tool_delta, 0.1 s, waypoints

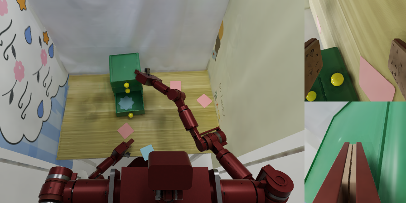R -74 1080 651, -68 31 66, 62 73 30, 0. L -114 1261 270, 57 48 66, -36 88 -32, 50. Camera 1313, 1 92 40, 100 -1 0

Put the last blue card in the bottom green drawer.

R500500500500500500500 L591519440505523508501
